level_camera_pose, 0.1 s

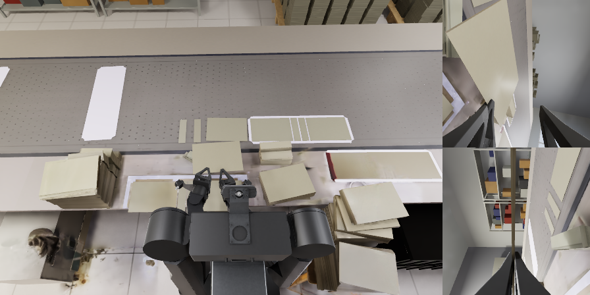R -1 1091 510, -28 0 96, 0 100 0, 2. L -69 1022 466, 23 32 92, 10 -95 30, 52. Camera 1249, -1 86 50, 100 1 0
R500773378472500596500600500002 L483755367523532592510405530052

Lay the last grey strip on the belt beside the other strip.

R500773378472500596500600500000 L483763367524521595505402520048
